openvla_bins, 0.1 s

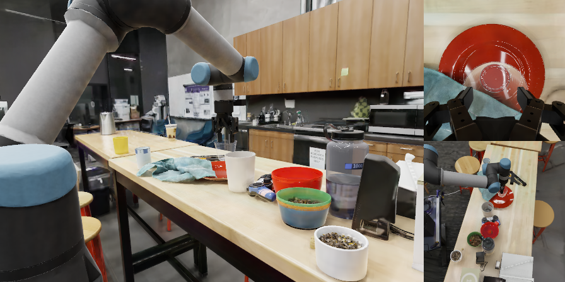R 53 -4 1018, 5 99 15, 60 9 -79, 63. Camera 291, -5 -99 -15

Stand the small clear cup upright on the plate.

129 133 129 128 128 128 189
